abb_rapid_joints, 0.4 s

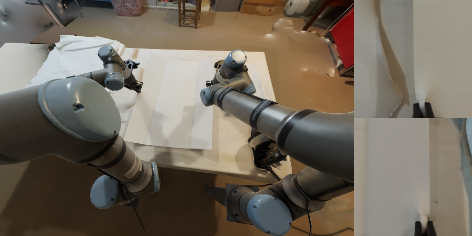R joints -62 -110 -108 -38 90 30, 607 -134 83, 21 11 -97, -4 -99 -12, 9. L joints -68 -105 -111 -53 82 23, 562 345 84, 8 -12 -99, -3 -99 12, 9. Camera 78 3 769, 41 9 -91, 11 -99 -5
T_ROB_R: MoveAbsJ [-62.2,-110.2,-108.3,-37.9,89.8,30.0], vmax, fine, tool0;
T_ROB_R: g_MoveTo 9.1;
T_ROB_L: MoveAbsJ [-67.6,-105.2,-110.7,-52.5,81.8,23.1], vmax, fine, tool0;
T_ROB_L: g_MoveTo 8.9;

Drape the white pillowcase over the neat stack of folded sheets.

T_ROB_R: MoveAbsJ [-62.6,-109.8,-107.7,-38.6,90.4,29.7], vmax, fine, tool0;
T_ROB_R: g_MoveTo 0.0;
T_ROB_L: MoveAbsJ [-67.9,-104.8,-109.9,-53.7,81.4,22.9], vmax, fine, tool0;
T_ROB_L: g_MoveTo 0.3;
